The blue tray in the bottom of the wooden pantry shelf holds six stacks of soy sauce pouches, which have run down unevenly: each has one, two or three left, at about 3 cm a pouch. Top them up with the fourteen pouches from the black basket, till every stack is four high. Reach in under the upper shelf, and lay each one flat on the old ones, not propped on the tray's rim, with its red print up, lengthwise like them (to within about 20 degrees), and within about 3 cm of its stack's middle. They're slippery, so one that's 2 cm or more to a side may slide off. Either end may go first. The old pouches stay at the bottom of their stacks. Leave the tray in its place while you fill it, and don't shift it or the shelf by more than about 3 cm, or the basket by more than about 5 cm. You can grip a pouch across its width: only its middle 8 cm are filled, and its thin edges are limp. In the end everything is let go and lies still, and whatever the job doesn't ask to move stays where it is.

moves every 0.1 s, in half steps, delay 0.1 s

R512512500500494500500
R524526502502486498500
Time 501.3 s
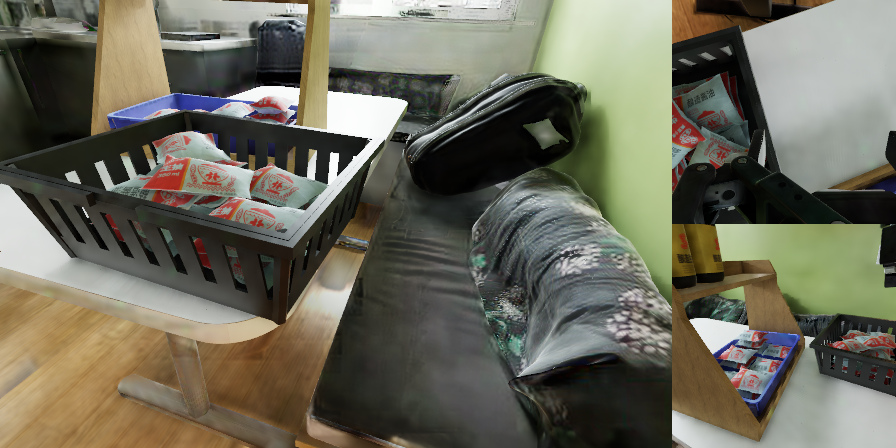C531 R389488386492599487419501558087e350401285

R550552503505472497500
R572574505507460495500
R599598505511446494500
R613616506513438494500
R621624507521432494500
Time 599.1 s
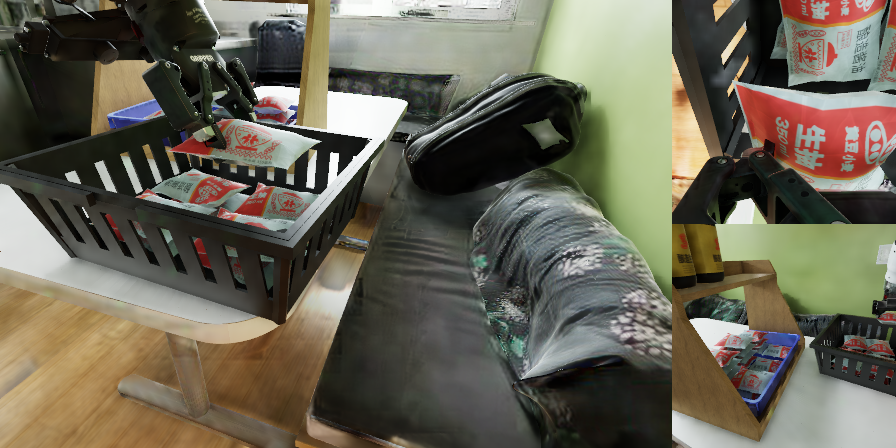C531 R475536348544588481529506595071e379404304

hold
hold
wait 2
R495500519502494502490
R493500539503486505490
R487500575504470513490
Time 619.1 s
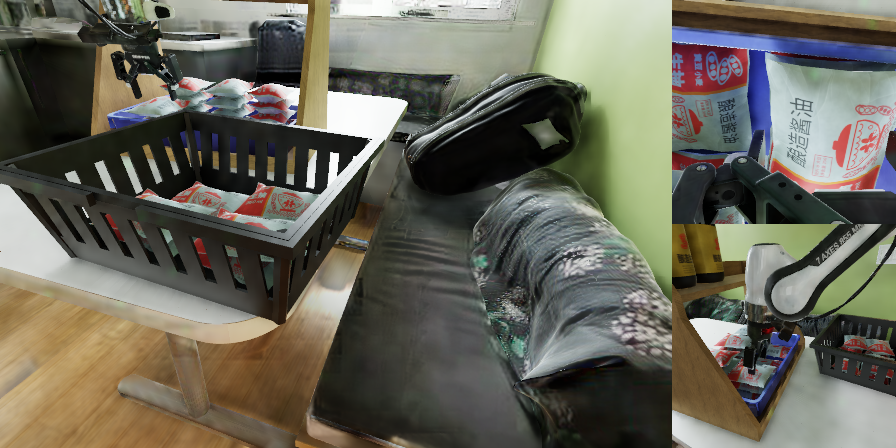C531 R393549471502599516400501507087e379435353

R552450300502450502500
R552460298504448503500
R552468300504446503500
R553474304504446501500
R555478309504446499500
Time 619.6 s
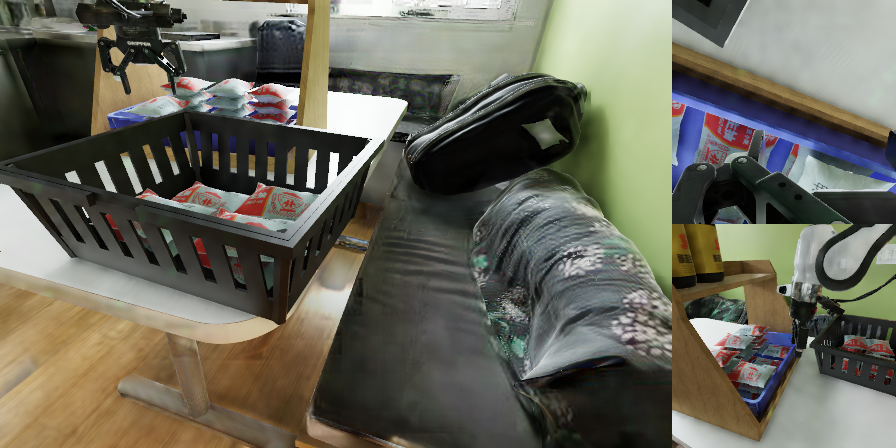C531 R406541440495599514403499474087e383418332

R558480311506446499500
R559486316506448499500
R561492316507448497500
R560500314505448497500
R557506315502448498500
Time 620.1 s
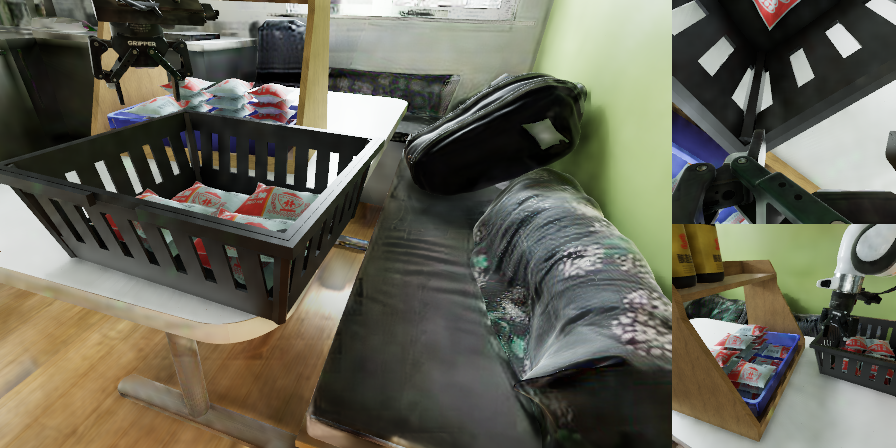C531 R419539410489599513419499441087e380408317

R555520317502448498500
R556530321502448498500
R552550337502450500500
R545566350504452501500
R531576382504458501500
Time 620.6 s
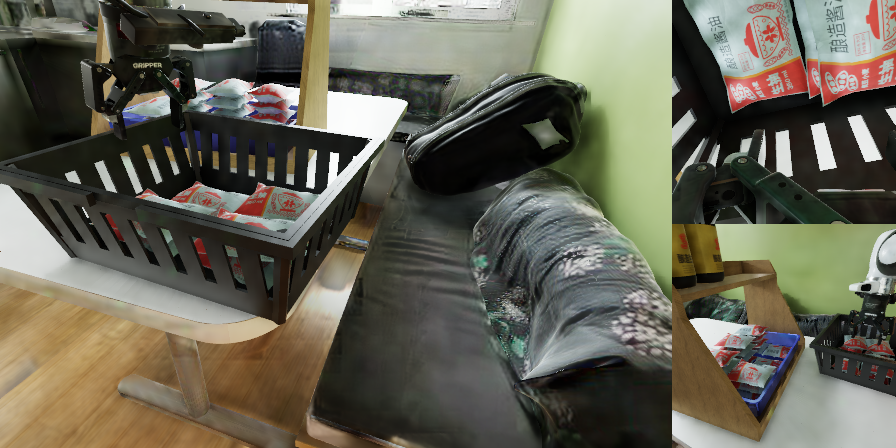C531 R431545380486599508446499416087e378405309

R524584409504464501500
R517578440504476499500
R514570456504482499500
R512548470503490496500
R510530477503496496500
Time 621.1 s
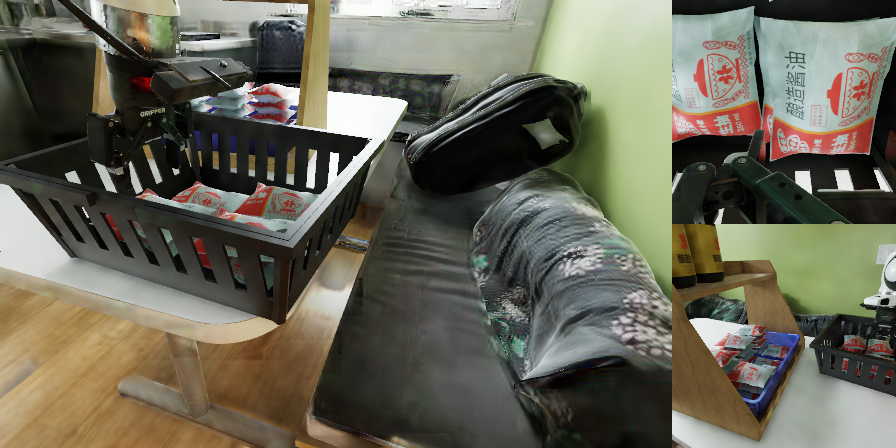C531 R435557366482598505465499406087e384407309

R511516482
R511508484501502494500
R511506484501502494500
R511506484501504494500
R507508483
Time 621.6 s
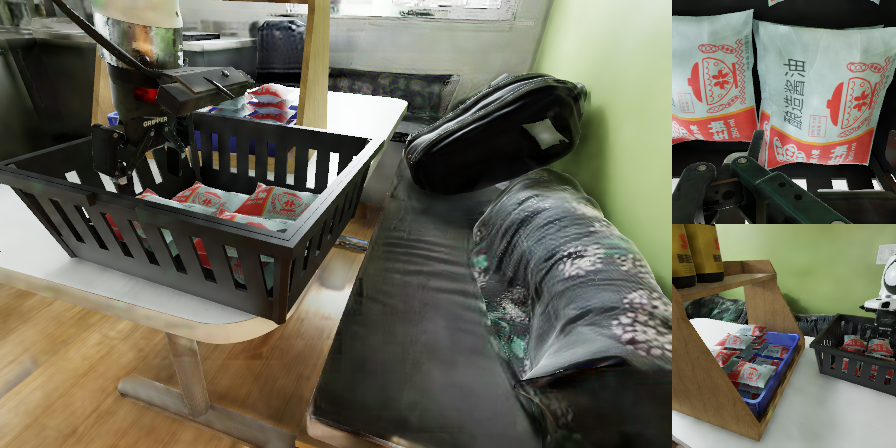C531 R436558366483598506466500406087e386408310

R502506486
R499504492
hold
hold
hold
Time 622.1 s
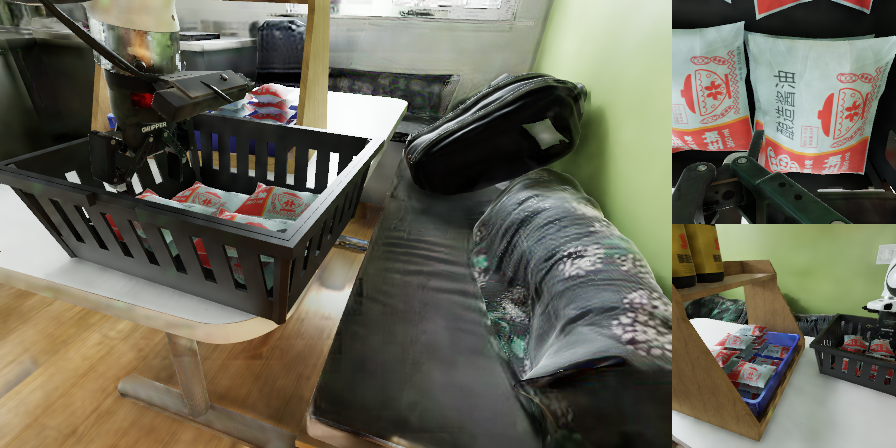C531 R436559364484599506465500406087e386408310

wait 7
R500506500
R498516500498498498500
R496534499
R494550501
R491562503
R491568504
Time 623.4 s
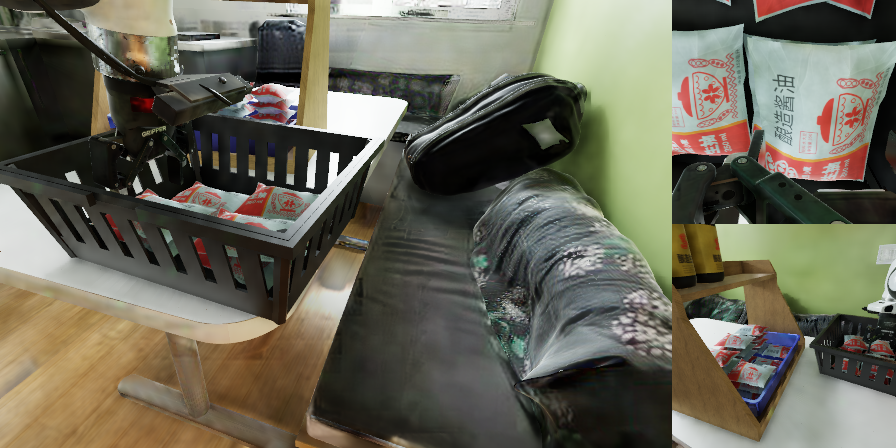C531 R436562363486599506466501406087e388409310

R493564507
R495558507
R497546508
R499536508
R503528507
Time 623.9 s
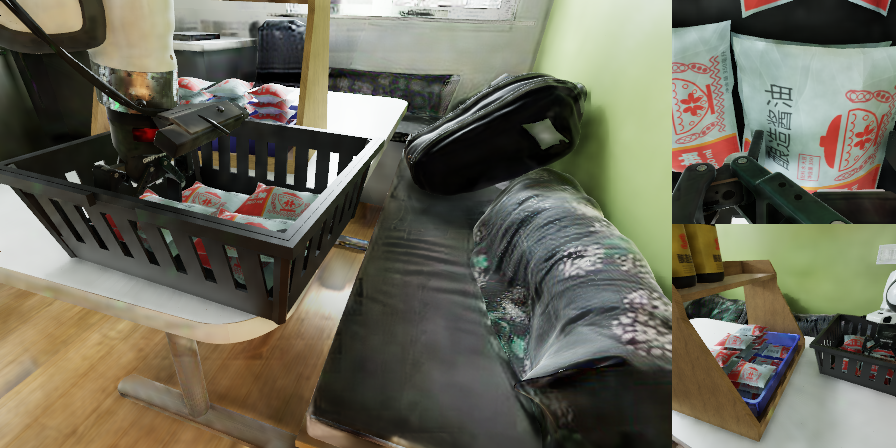C531 R434570363485599506467501405087e394412313

R503522507
R503520507
R503518507
R503518507
R503516507
R503514505
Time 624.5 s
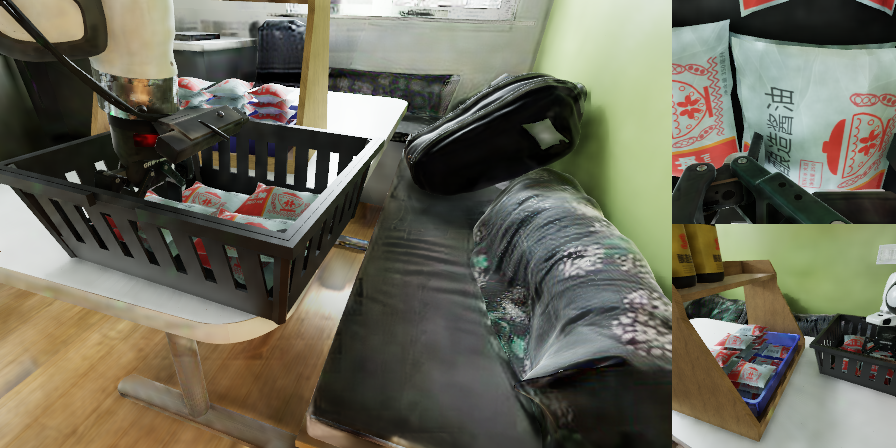C531 R434571364485599506467501406087e395413314

R503512505
R503510505500502502460
R503506505500502500460
R504504503500502500460
R500506500500500502460
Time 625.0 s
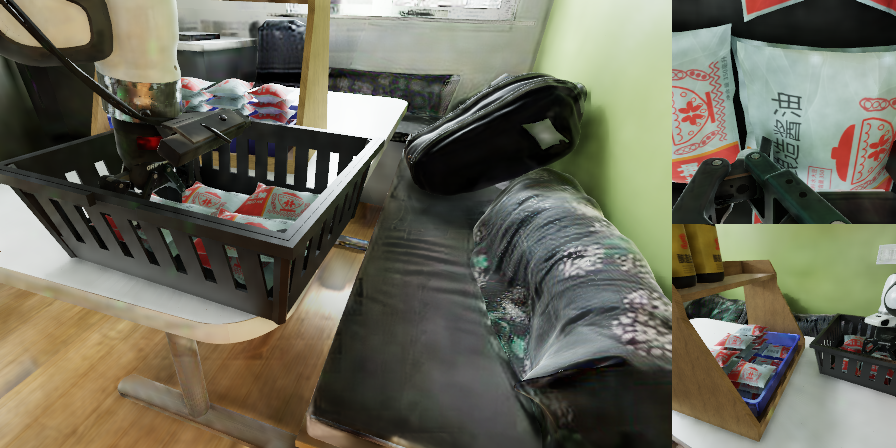C531 R435572364485599506466500406074e396414315

R500506500500500502460
R500506500500500502460
R500490500500500502460
R500476500500500502460
R500440500
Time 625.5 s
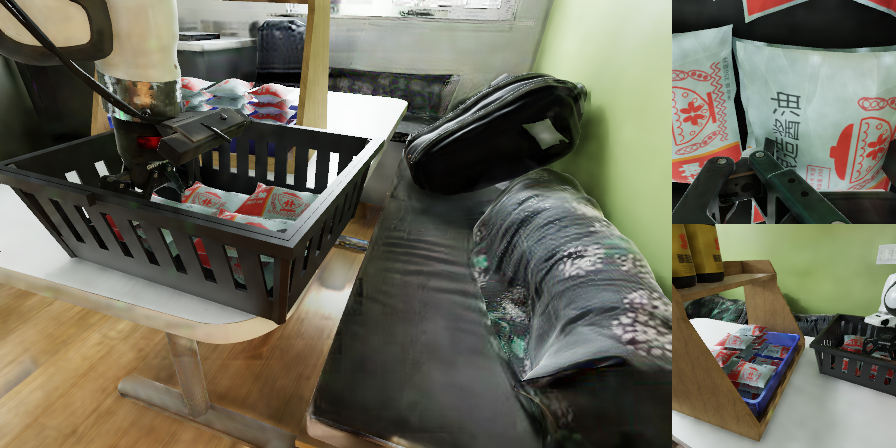C531 R435572364486599506466500406071e395413314

R498404500
R498358500
R496324497
R493318495
R489328494
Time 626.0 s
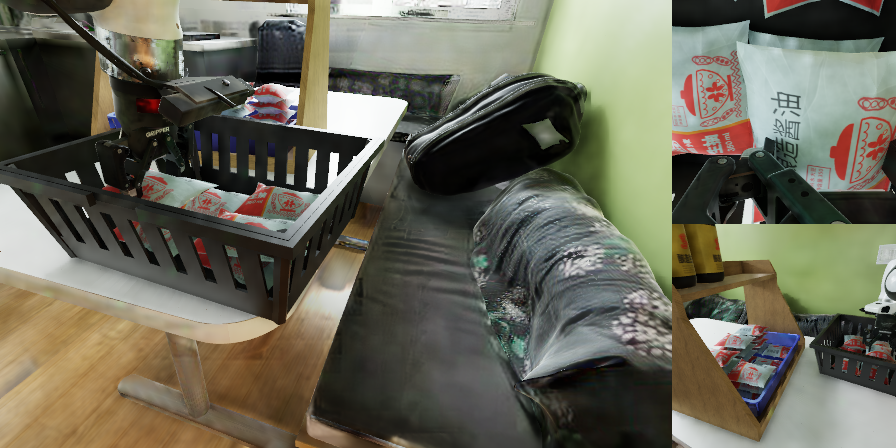C531 R436559365485599504467499405071e387409310

R483364493
R481396493
R483434493
R483460495503504505490
R485474495503504505490
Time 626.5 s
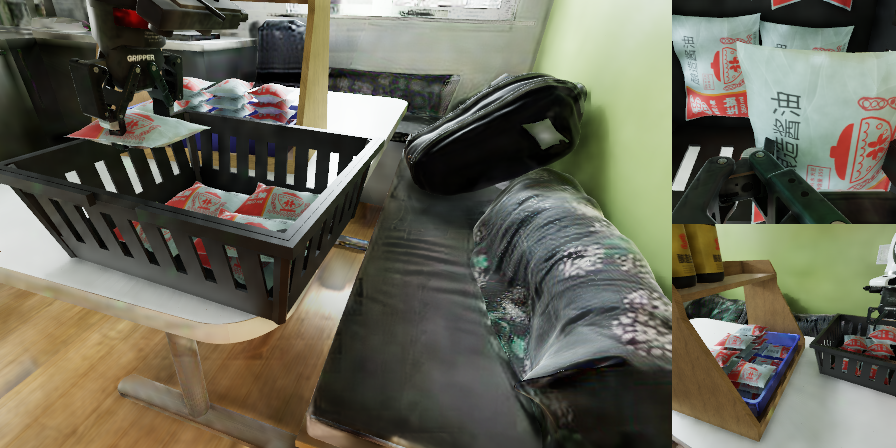C531 R437539365487599504468499405071e371403303

R485480495503504505490
R485480495503504505490
R485480495503504505490
R489480496
R492484499
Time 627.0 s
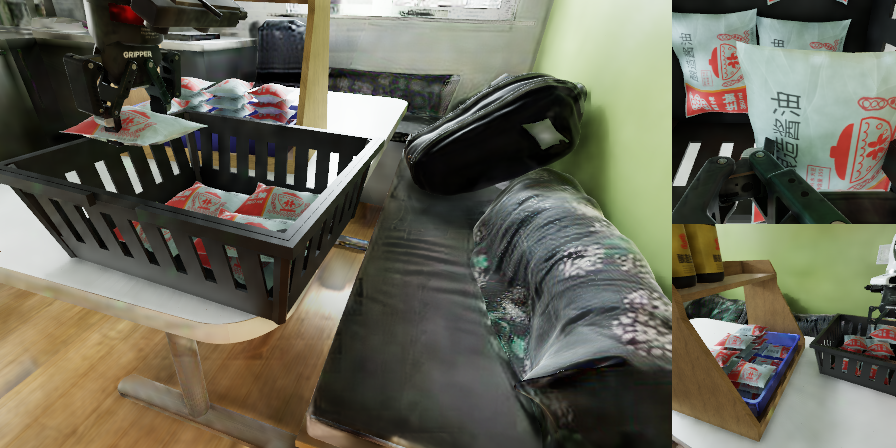C531 R436538365485599505465499406071e370403303

R494488499
R496496499
hold
R500504498
R502504500
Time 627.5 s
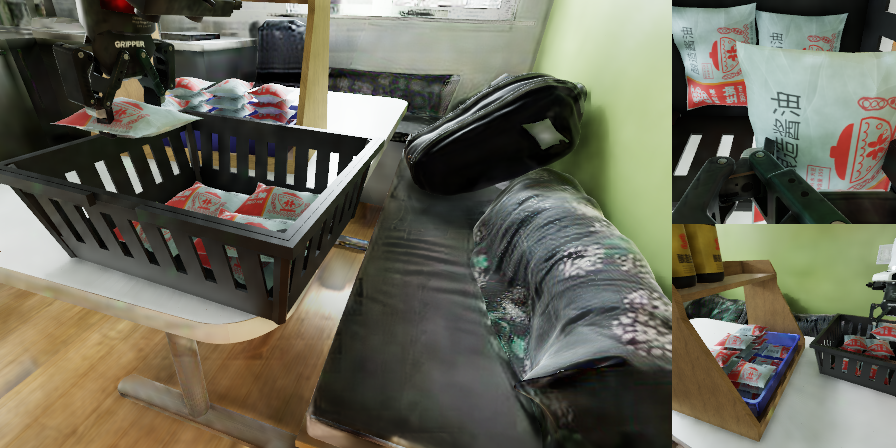C531 R434536364485599506466500406071e367402302

R504504501
R504502503
R504502503
R503502505
R503502505
R503502505
R496504520
R489504537
R475506571
R466508600
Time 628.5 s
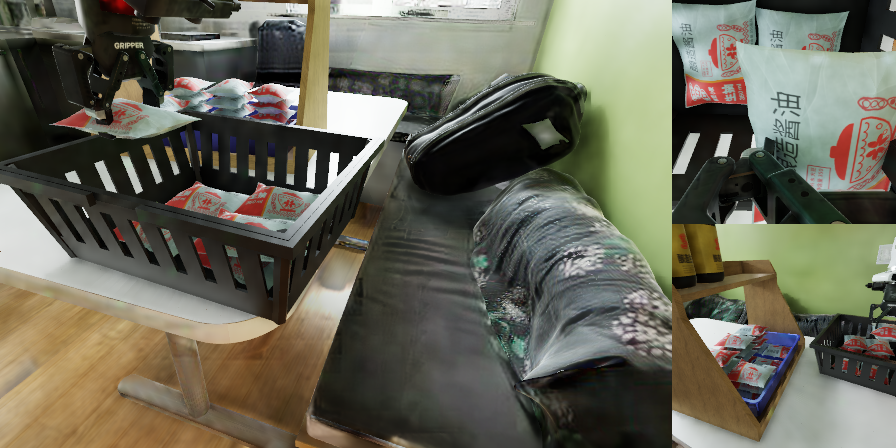C531 R433536365484599505467500406071e368402302

R453510636500518500490
R445512659500532500490
R441514672500546500490
R440516676500556500490
R444518675500562500490
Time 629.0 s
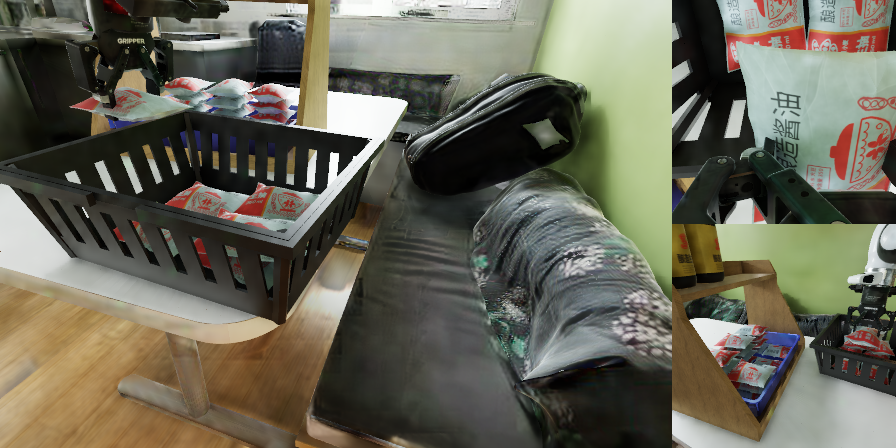C531 R423537389485599508454500411071e372404308

R449520674498564498490
R451522674498564498490
R448524678498566498490
R448524680500566498490
R447526682500566498490
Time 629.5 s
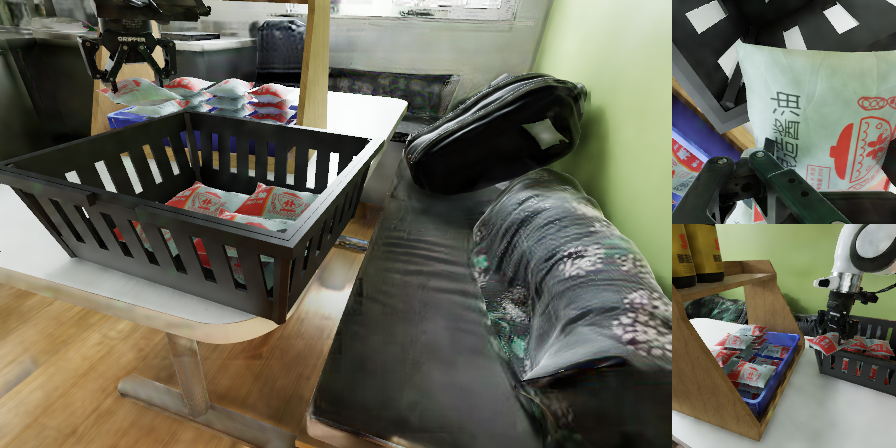C531 R409538422489598513420499439071e379410321

R449528682500566498490
R451528684500566498490
R450530686501564496490
R450532686501564496490
R455536675499560496490
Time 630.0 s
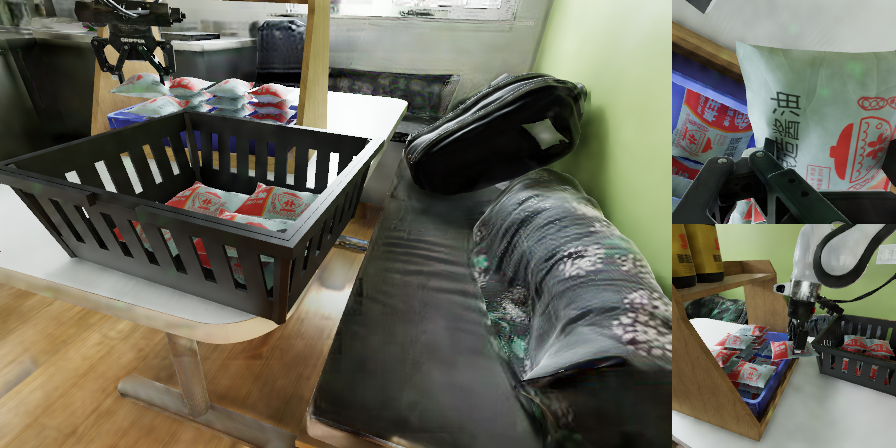C531 R399541449493598517404498472071e382420336

R459538663497558495490
R471538639497548493490
R480536620497542491490
R494536590497532491490
R502534567497524491490
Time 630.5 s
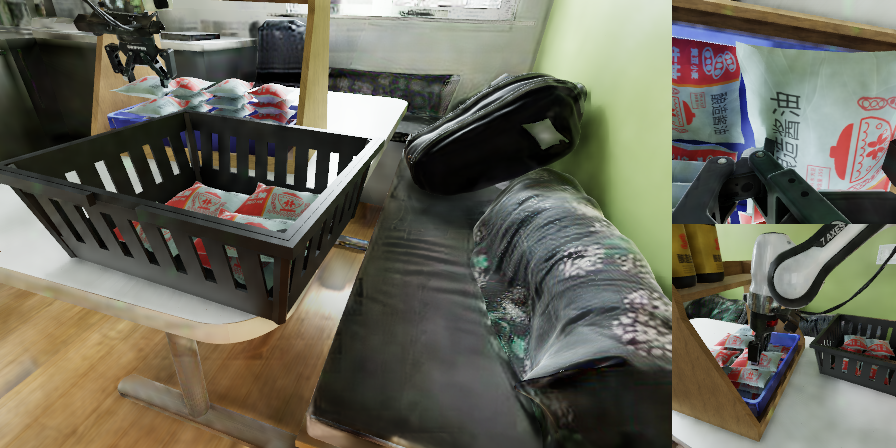C531 R390546473497598518400496504071e379434352

R506528546497516491490
R508522532498510489490
R506512523498506489490
R503506517500504490490
R500500514500502490490
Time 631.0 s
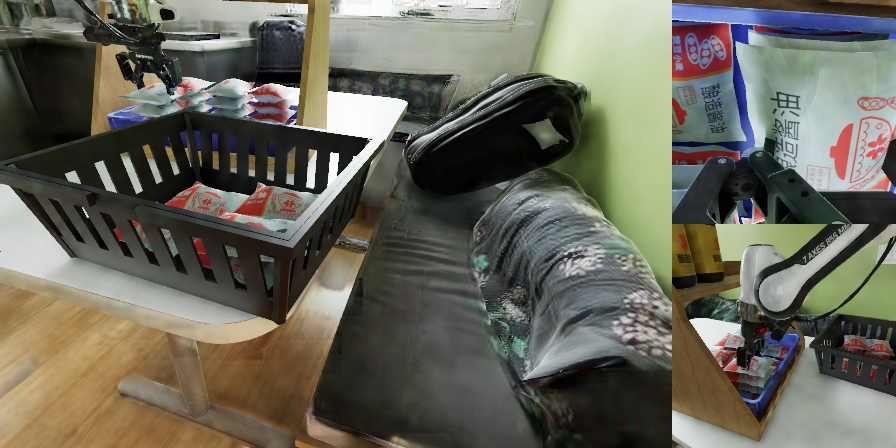C531 R390551479498598518401496512071e378441357

R500500510498502489490
R500500510498502489516
R500502510498500489516
R496502509499500492516
R497502506499500496510
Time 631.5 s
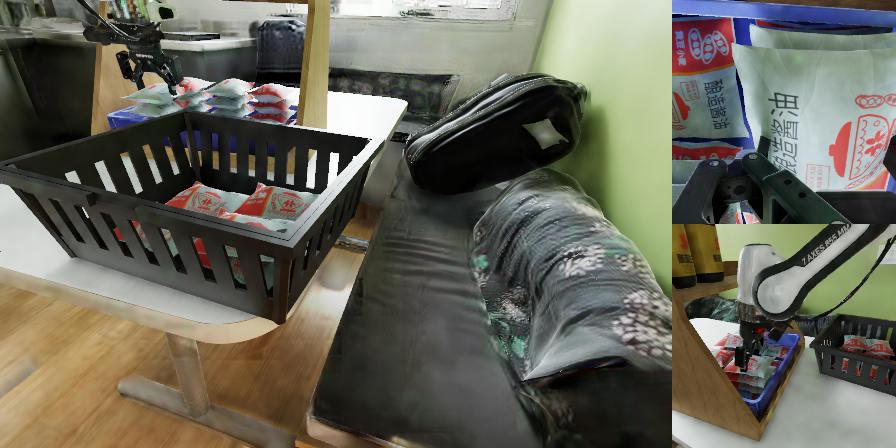C531 R391550480501598518401498513082e377442358

R500508500
R503512494
R503514494
R501510496
R500504498
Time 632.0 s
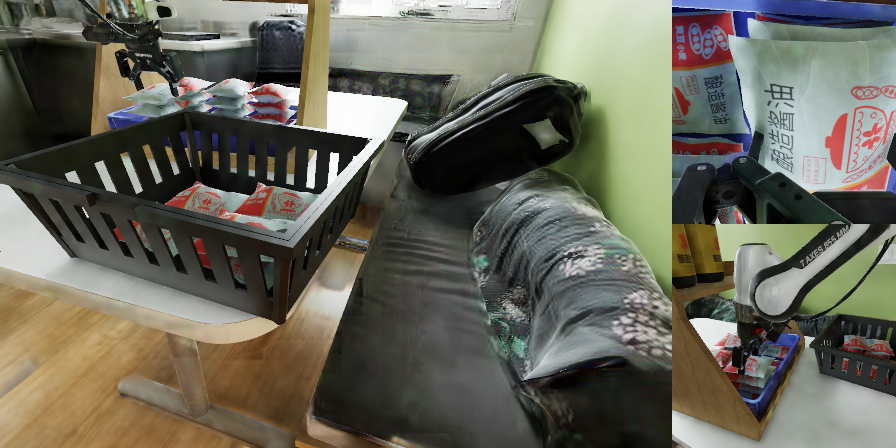C531 R391551480502598517401500513087e376442359

hold
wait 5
R497484491
R498468487504500501500
R498444467510500500500
R500422445516500499500
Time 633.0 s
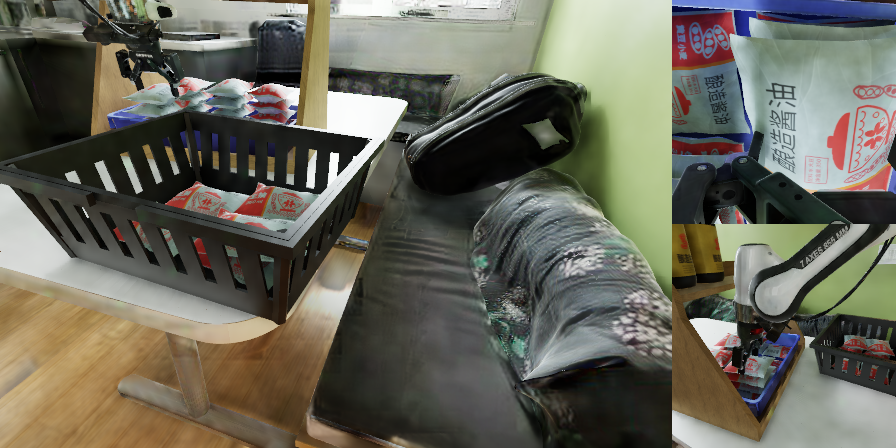C531 R391550481503598518401500513087e377441358

R507424404516500499500
R514434366512500500500
R539454336504500501500
R564470323
R587480321495490503500
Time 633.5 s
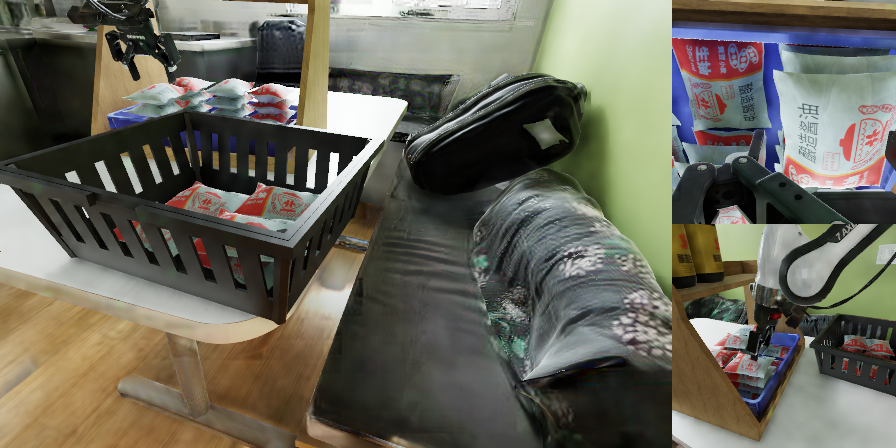C531 R396539468504597525401501514087e378427346

R600486327491482504500
R608488337489462506500
R609488345487446506500
R608488351488434508500
R607488359490430508500
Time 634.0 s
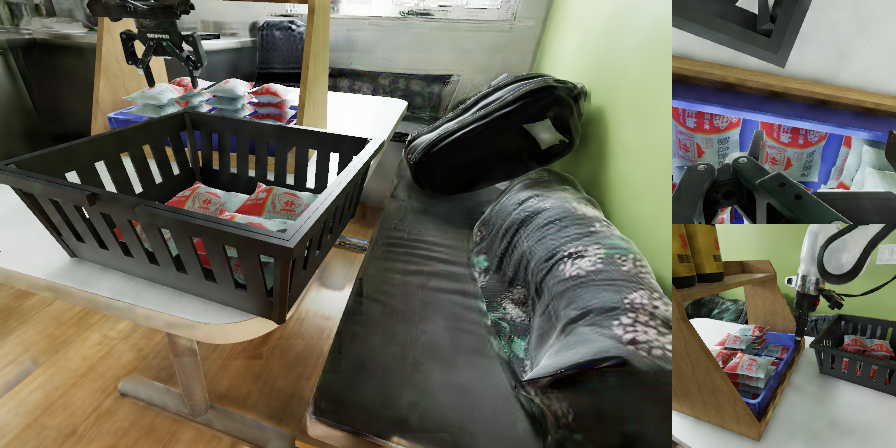C531 R420538440500598517400501495087e384417332

R607490365495428507500
R607494369495428507500
R606498373497426508500
R605502377497426508500
R606506385497426508500
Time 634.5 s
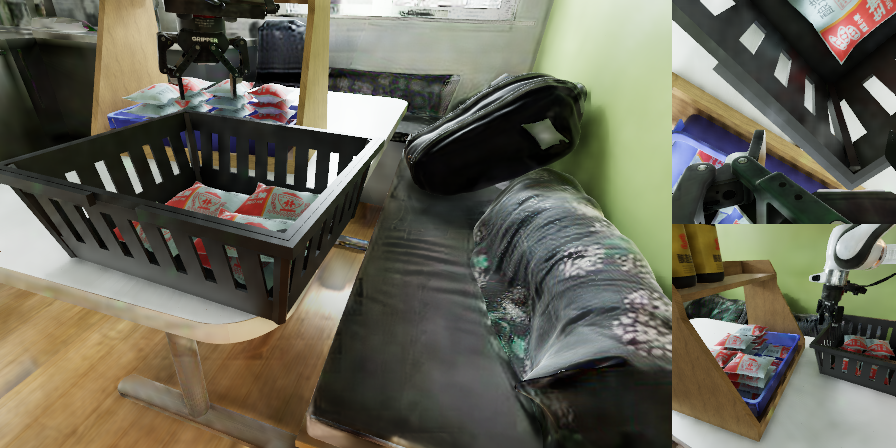C531 R445537415492599508412497452087e392415323

R609514391499426508500
R612532394497426506500
R618548395495426505500
R613572400495428503500
R606588409495430503500
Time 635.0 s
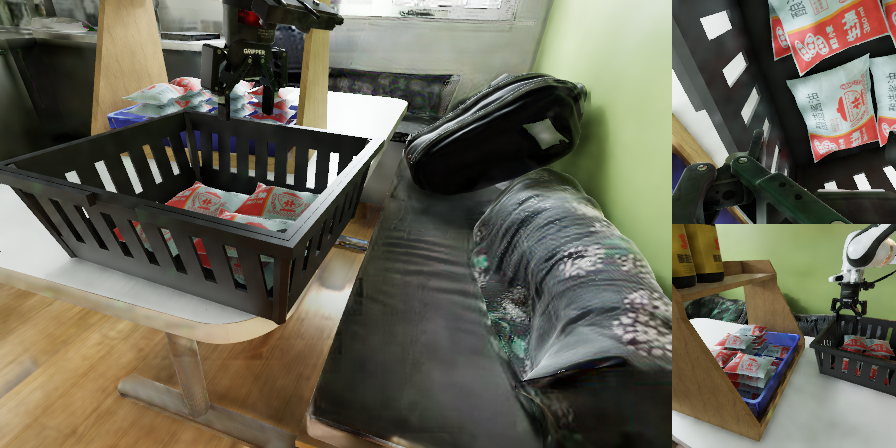C531 R470542390488599499446493416087e401419318

R584596428497438504500
R564598447497444504500
R544582467500458502500
R533566484500468500500
R521540498502480498500
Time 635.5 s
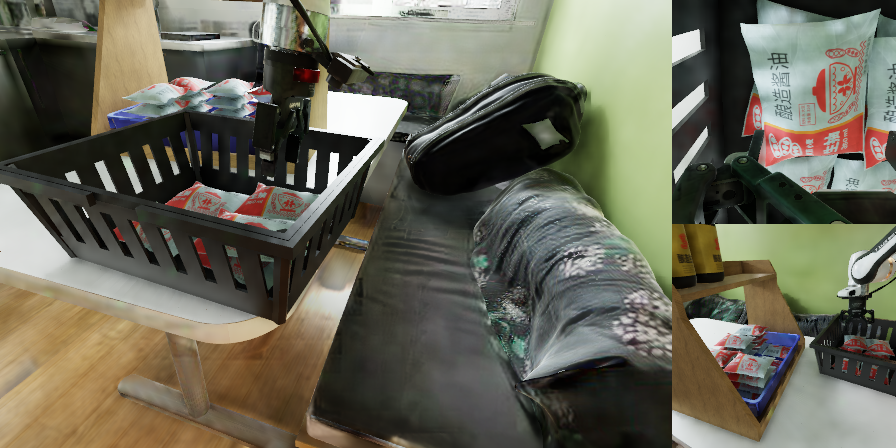C531 R481556378488599492474489404087e411426317

R515520505504488499500
R511508506505492497500
R509504506505494497500
R507504505505496497500
R506504503
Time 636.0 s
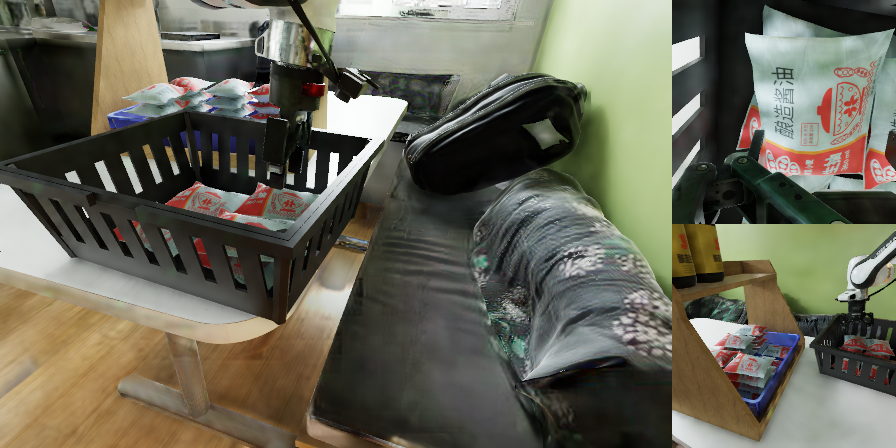C531 R483559377488599491479489403087e414429318

R502506502
R500506500
R496506497
R496504497
R496500497
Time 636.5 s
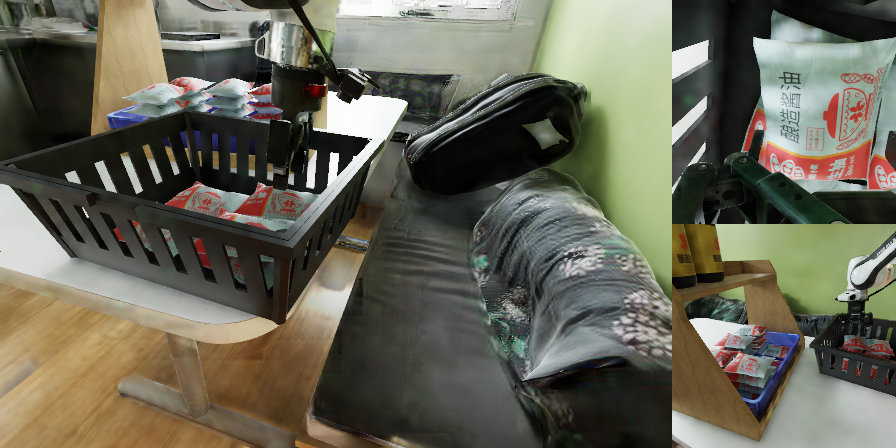C531 R483560378490599493481491402087e414429318

R496498497
R496498499
R496496499
R498496500
R498496500
R498496500
R498502500
R496510497504500499500
R494528497
R493542495
R493550495
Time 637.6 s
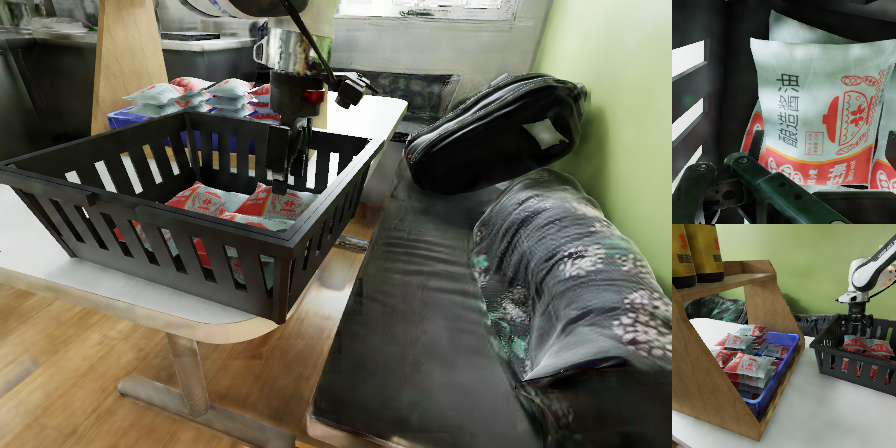C531 R483562377490599494481492402087e414429318

R496556499
R500554500
R502552502
R504540503
R504532503
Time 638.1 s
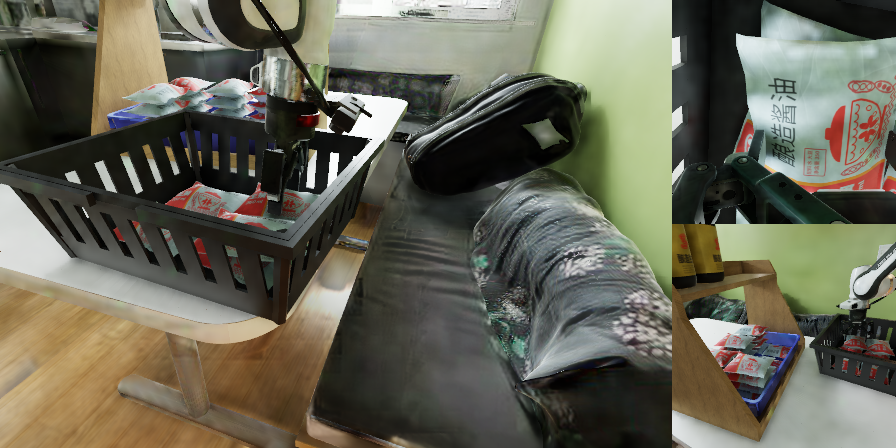C531 R481570376490599495480493402087e416432318

R506522503
R508518501
R508514501
R508514501
R508512503
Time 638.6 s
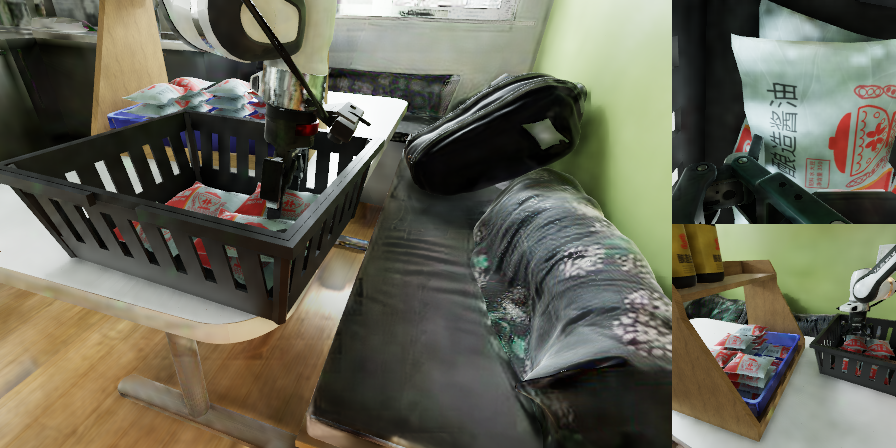C531 R481572376489599496480493402087e417433318

R508512503
R508510503
R508510503
R508510503498498498460
R508508503498498498460
R508504503498500500460
R502506500498500500460
R500508498498500502460
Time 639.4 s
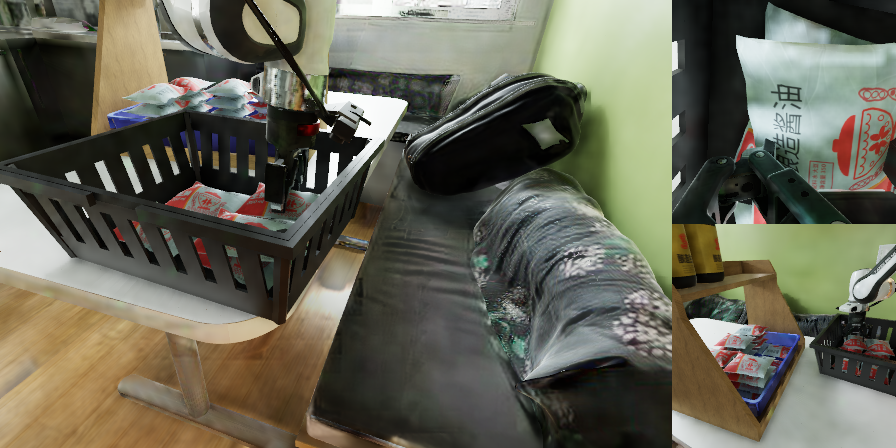C531 R482572377491599495481494402071e418433319

R500506498498500502460
R500490498498502502460
R500476498
R500440498
R500404498
R498358500
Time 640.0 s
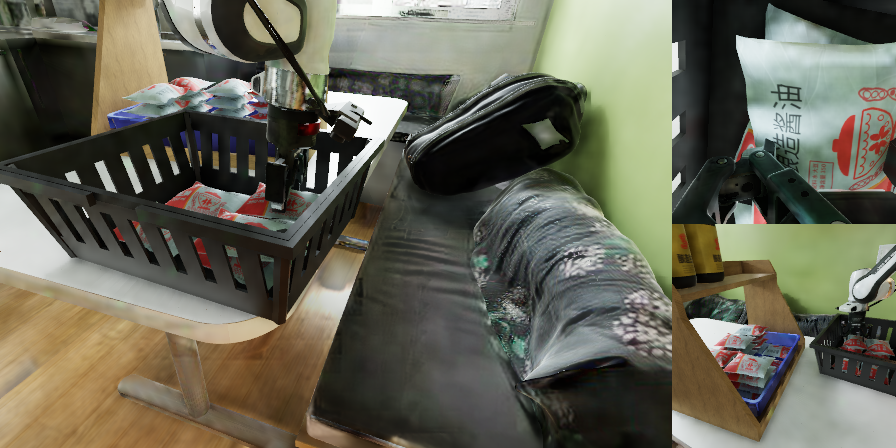C531 R482572377490599495481493402071e417433319

R494318499
R488310500
R480318496
R476354496505502505490
R475388493505500505490
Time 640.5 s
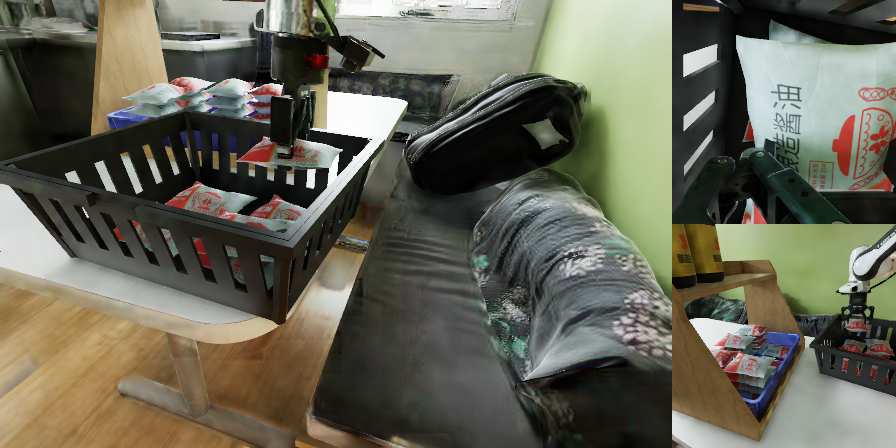C531 R485548377493599492481491402071e410424316

R474426495505500507490
R472450495505500507490
R472464497505500507490
R474468497505500507490
R474468497505500507490
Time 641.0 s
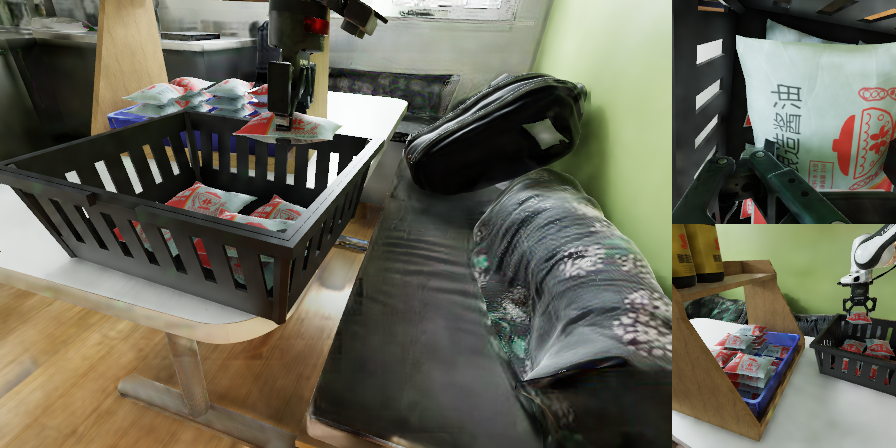C531 R485541377493599492481491402071e406421314

R476468498505500507490
R480468496505500505490
R485472495
R489482494
R492494497
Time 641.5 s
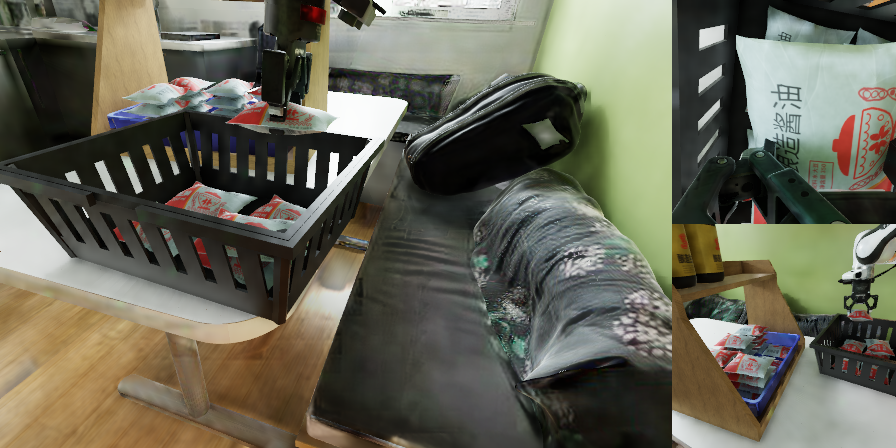C531 R483537377490599495481493402071e405419313

R496504499
R500508502
R504508503
R508504503
R507504505
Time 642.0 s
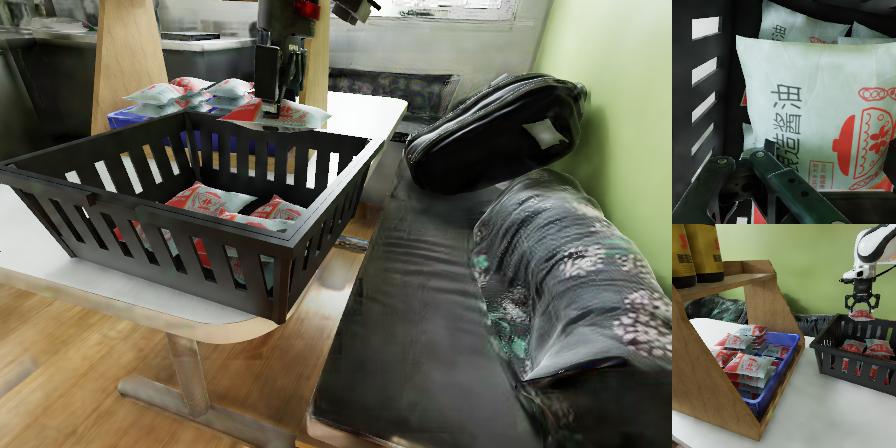C531 R481536376490599495481493402071e404418312

R509504506
R509504506
R507504505
R509504506
R498504520500506498490
R486502534500512500490
R462502564500524500490
R443500591500534500490
R421500622500546500490
R408500638500554502490
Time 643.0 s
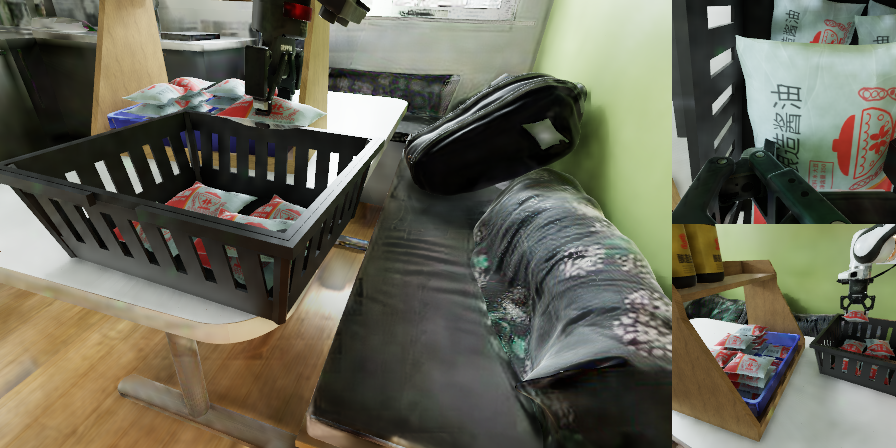C531 R476537384489599497471493405071e403418315

R401500647500560502490
R400502649500564502490
R402506649500564502490
R404508649500564502490
R406512650500564502490
